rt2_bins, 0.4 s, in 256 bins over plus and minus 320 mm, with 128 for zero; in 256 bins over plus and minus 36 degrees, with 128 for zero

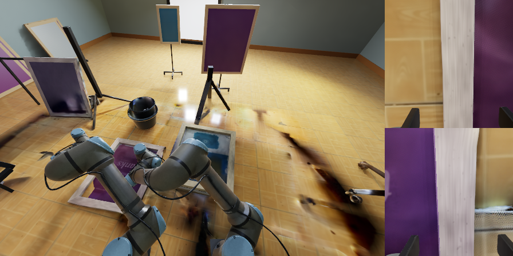R 516 276 65, 0 0 -100, -26 -96 0, 87. L 630 703 87, 0 0 -100, -25 -97 0, 88. Camera -59 -42 1145, 70 -2 -71, -1 -100 2

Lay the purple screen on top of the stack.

0 128 128 128 128 128 128 5 128 128 127 128 128 128 6
